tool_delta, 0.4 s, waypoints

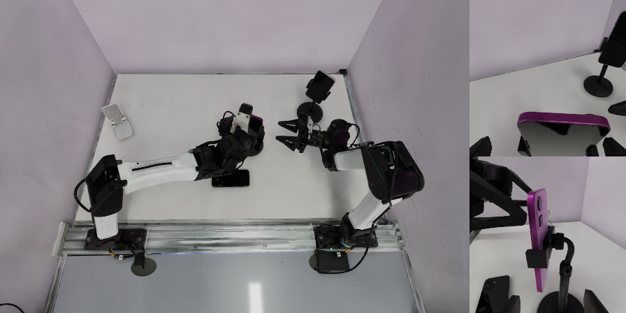R 150 758 477, -97 0 24, 24 -2 97, 53. L 30 699 473, 32 29 90, 94 5 -35, 95. Camera 948, -1 89 45, 100 1 0

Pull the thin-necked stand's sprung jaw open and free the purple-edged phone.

R495473539485498499499 L504511521494501501501
